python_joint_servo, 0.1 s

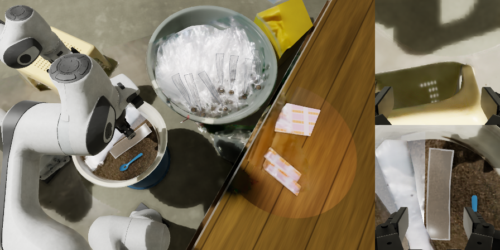R joints 29 -41 5 -129 4 87 -1, 254 -103 481, 0 0 -100, -18 -98 0, 55. L joints 0 -41 0 -154 0 113 46, 328 300 305, 0 1 -100, -100 2 0, 85. Camera 198 -389 1136, 25 19 -95, 58 -81 0
right.servo_j([0.513, -0.724, 0.095, -2.244, 0.064, 1.523, -0.022])
right.gripper.move(0.055)
left.servo_j([0.002, -0.716, -0.005, -2.694, 0.008, 1.975, 0.801])
left.gripper.move(0.085)

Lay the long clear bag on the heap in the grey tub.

right.servo_j([0.511, -0.733, 0.089, -2.282, 0.063, 1.554, -0.025])
